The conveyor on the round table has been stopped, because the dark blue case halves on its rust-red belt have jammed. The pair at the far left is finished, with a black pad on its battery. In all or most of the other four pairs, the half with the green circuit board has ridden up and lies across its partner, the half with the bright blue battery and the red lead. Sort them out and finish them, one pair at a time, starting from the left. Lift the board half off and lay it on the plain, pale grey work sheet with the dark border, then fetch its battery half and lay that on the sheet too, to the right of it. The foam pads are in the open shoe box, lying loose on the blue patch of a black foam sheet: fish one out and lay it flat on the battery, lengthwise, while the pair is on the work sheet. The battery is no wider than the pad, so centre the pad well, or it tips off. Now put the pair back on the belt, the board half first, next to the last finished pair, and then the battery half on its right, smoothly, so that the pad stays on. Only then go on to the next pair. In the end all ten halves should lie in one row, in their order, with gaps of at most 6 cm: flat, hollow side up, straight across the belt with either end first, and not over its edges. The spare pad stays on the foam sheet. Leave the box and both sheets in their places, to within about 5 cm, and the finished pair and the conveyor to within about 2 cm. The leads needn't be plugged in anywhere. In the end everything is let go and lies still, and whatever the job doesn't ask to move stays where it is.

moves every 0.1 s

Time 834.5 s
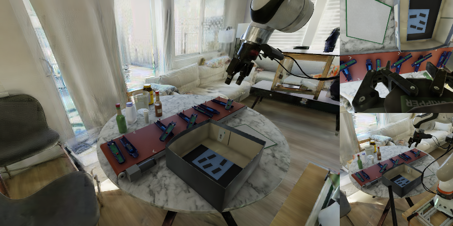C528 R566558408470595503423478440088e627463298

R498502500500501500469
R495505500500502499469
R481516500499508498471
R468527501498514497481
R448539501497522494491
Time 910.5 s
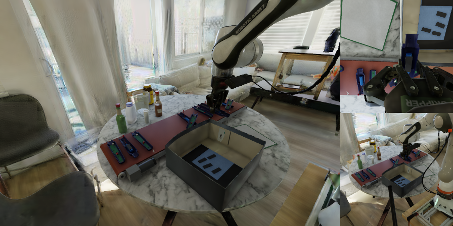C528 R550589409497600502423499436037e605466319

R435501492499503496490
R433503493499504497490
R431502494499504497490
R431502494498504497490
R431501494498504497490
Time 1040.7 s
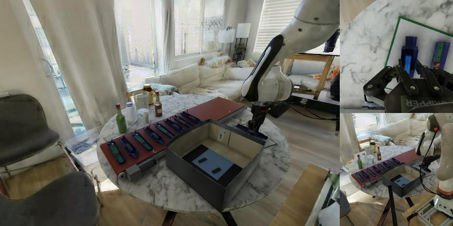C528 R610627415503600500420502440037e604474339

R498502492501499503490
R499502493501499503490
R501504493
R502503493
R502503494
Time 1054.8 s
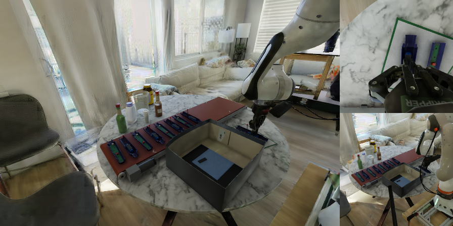C528 R609625414501600500420501439013e603473337

R499497499
R499498498
R500499497
R500500497
R500501496
R500501497
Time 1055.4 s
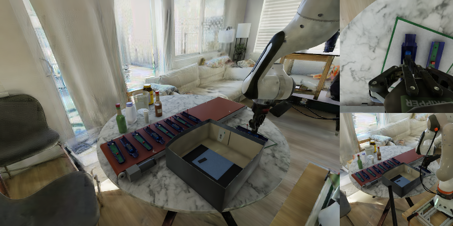C528 R609624414501600500420501439013e603473336

R500500497
hold
hold
hold
hold
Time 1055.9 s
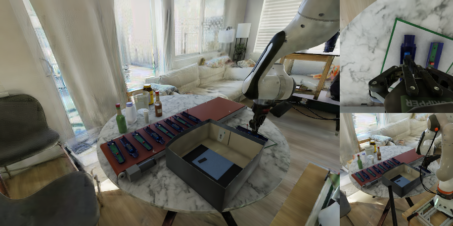C528 R609624413500600500420501439013e603473336

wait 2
R501501500
R501502500
R501503500500500500514
R500503500500500500509
R499498501500500500509
R498494501
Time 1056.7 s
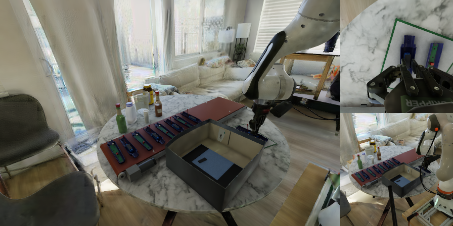C528 R609624413500600500421500439021e604472335

R492476500
R487460499
R479451496500502500529
R473449494500503500529
R469465491500503500526
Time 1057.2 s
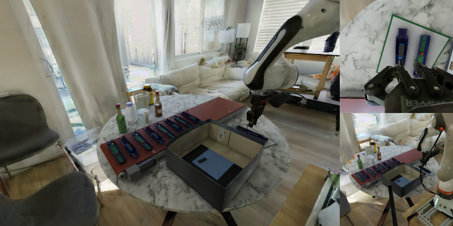C528 R602611414500600501422500438038e608468328

R469482489499503500517
R472509489499503499508
R475529491499503497500
R480542495499503497500
R484550501500504497500
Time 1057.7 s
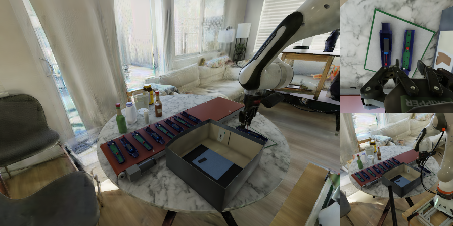C528 R592613409497600500421498439051e608467325

R492543505501503497500
R498534508501501497500
R502521510501501497500
R502511512
R501506513
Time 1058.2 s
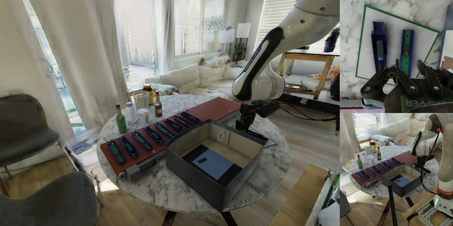C528 R591622408499600499420499440051e601471331

R500505512
R500505511
R500506510
R500506508
R500506506
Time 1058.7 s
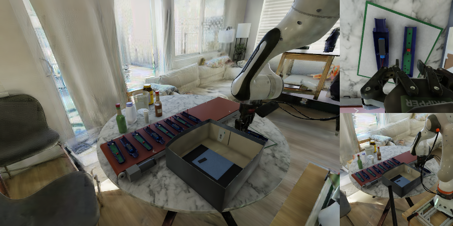C528 R591622410500600500420500441051e600472332

R500504504
R500502502
hold
R500498499
R500498499
R500498499
R500498498
R500498498
R499498498
R499498498
R499498498
R499498498
R500498498
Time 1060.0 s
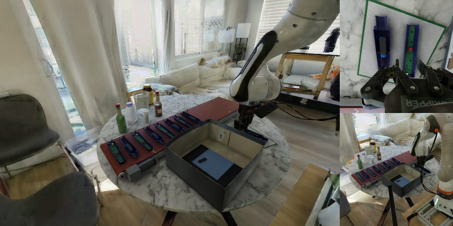C528 R591623411501600500420501441051e599473333

R500498498
R500499498
R501500497
R501500497
R501500498
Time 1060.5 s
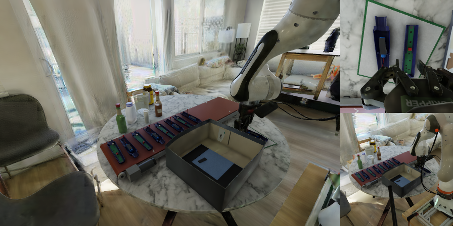C528 R590623411500600500420501441051e599472333

hold
hold
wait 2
R500504500500499500505
R500507499500499500505
R500514497
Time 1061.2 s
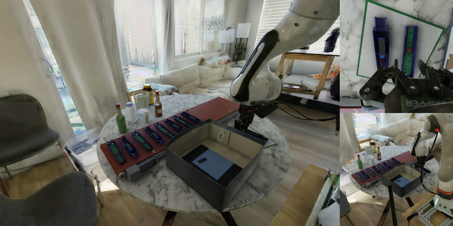C528 R590623410500600500420500440056e599472333

R499520496
R499520498
R500519499
R501515502
R501511503
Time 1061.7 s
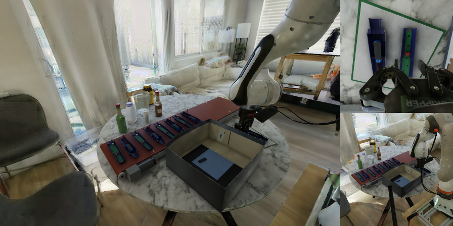C528 R590627408499600500420499440056e598474335

R501508504
R501507504
R500506504501500499460
R500506504501500499460
R500506504500500499460
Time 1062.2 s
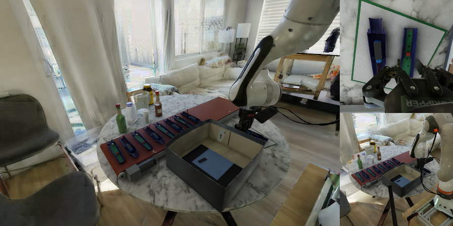C528 R590628408500600500420500440039e597474335

R500504503500500499460
R500497503500500499465
R500491503500500499465
R494474509500500499465
R488456515
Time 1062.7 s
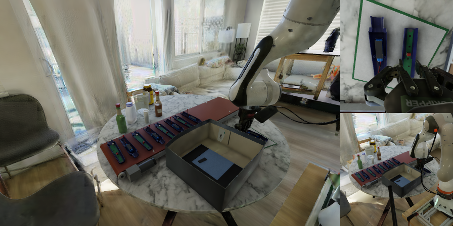C528 R590626410500600501421501439035e597474335

R471444527
R458439536
R446452547
R442469554498502499490
R440486560498502497490
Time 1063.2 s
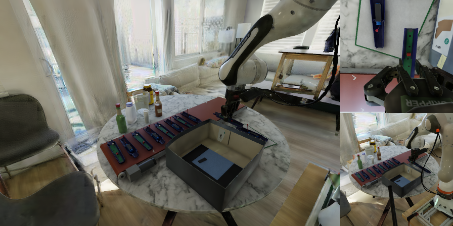C528 R573608426497600503422499438035e597473332

R437500564497502496490
R435509566497502496490
R435513568497503496490
R444517561497503496490
R452519555497503497490
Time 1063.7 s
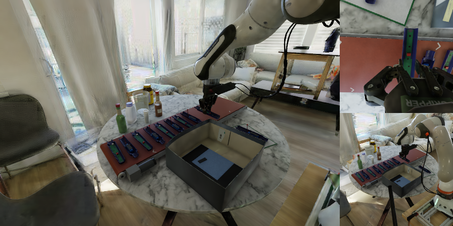C528 R552609445498600503422500437035e584485344

R468516540497503497490
R480512527498503497490
R490509516498503497490
R494508508498503498490
R496506503498504498490
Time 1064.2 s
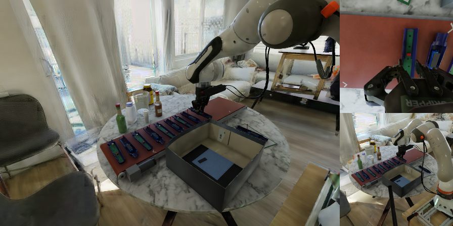C528 R544615455499600502423501437035e579497352

R497505501498504499490
R497504500498503499490
R497503501498503499490
R498501501498503499490
R498499502499503499490
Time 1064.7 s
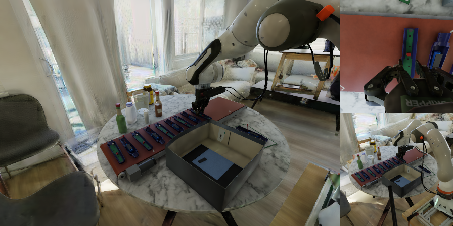C528 R544618455499600501422500437035e578498353

R498498501499503498490
R497497501499503498490
R497497501499503498490
R498498500
hold
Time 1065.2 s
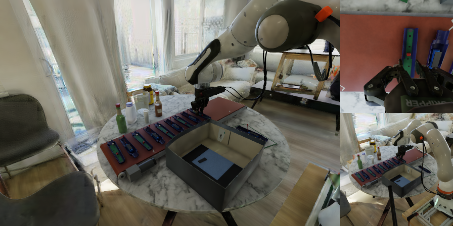C528 R543617455499600501421500439035e578499353

hold
hold
R503500500
R502499500
R502499500
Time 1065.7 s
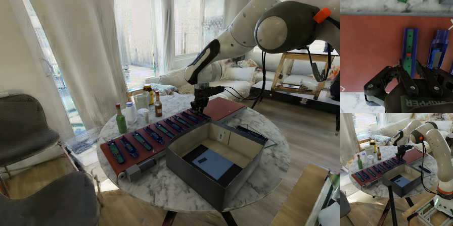C528 R543617455500600500420500440035e578499353

hold
hold
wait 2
R501501500
R501503499
R500503499500499500517
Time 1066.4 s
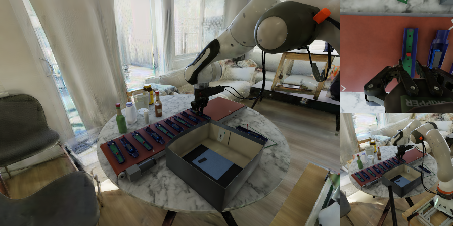C528 R543617456501600500420501440035e578499353

R500503499500499500517
R501498499500500501517
R501492499500500501511
R507479495
R513466491
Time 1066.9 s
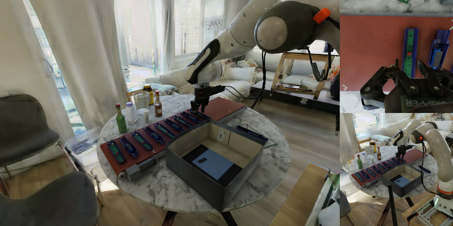C528 R544616456501600501420502440052e578498353

R529466479
R543472466
R559484452499499501507
R567492444499498502507
R570496441500497503505
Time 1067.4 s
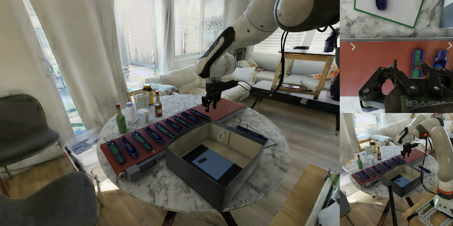C528 R561609448503600499419502442059e585487346

R570496439501497503500
R569495439501497503500
R568495439502497504500
R566496440502496504500
R566497441503496505500
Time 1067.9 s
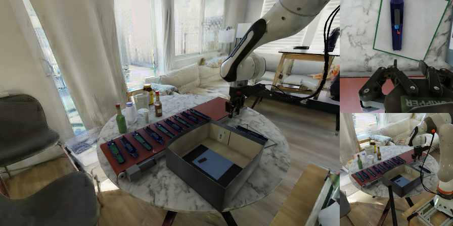C528 R589609430504600498418502443059e597475337

R561508444503496505500
R557520448503496505500
R543530458503496504500
R530536468503497503500
R514529481503497503500
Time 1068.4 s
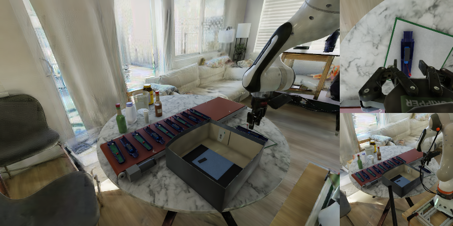C528 R609618415503600498419501442059e605471333

R504522491503497503500
R499513497503497503500
R498507500503498502500
R499503501503498502500
R499502501504498502500
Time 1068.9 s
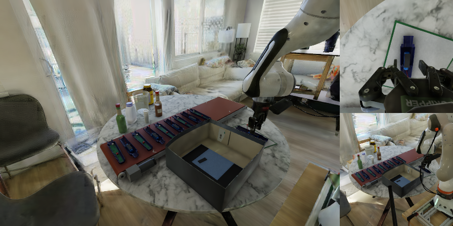C528 R609622413502600497419500441059e604472335

R499501501504498502500
R499502501503498502500
R499502499502499502500
hold
hold
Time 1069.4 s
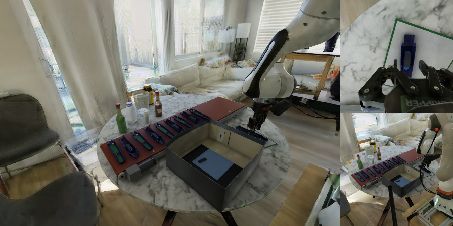C528 R609623414501600500420501440059e604472335

hold
hold
R499498500
R499498500
R499498500
R499498500
R499498500
R499498500
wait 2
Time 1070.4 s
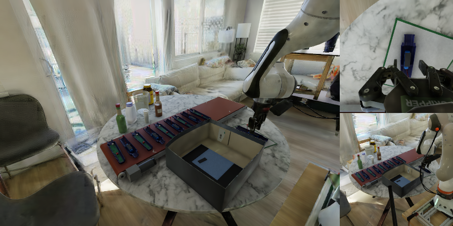C528 R609622414501600501420501440059e604472335

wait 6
R500504499
R500507499
R499514500
R499521502500499500500
R501521504
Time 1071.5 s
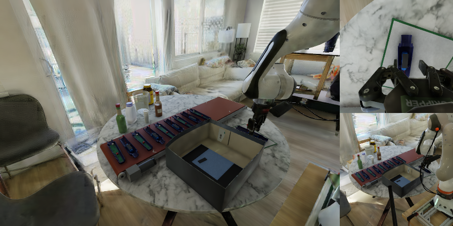C528 R608624412499600500419499441059e604472336

R503520506
R504515508
R503511509
R503508510
R503507510
